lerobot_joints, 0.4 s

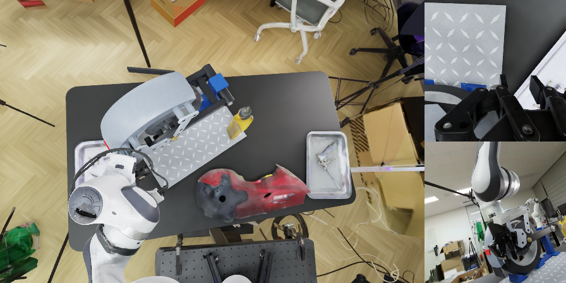R joints 39 21 -5 -127 -12 152 17, 482 303 149, 15 -8 -99, -45 88 -14, 36. Camera 461 135 904, 15 -15 -98, -13 -98 13
{"j1.pos": 38.6, "j2.pos": 20.5, "j3.pos": -4.8, "j4.pos": -127.4, "j5.pos": -12.0, "j6.pos": 151.9, "j7.pos": 16.8, "grip.pos": 41}

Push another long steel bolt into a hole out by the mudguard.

{"j1.pos": 43.1, "j2.pos": 24.6, "j3.pos": -4.5, "j4.pos": -121.9, "j5.pos": -6.8, "j6.pos": 148.1, "j7.pos": 33.1, "grip.pos": 56}
